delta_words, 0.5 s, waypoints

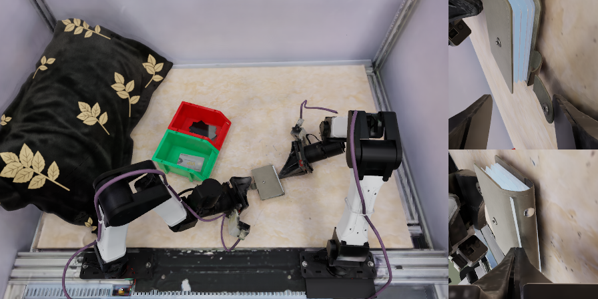R 145 923 434, -88 47 -8, 47 88 0, 0. L 28 921 393, 83 43 36, -40 90 -17, 46. Camera 953, -4 87 49, 100 4 0

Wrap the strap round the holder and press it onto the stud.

R right 2 up 22 away 4 tipaway 1 L open 1
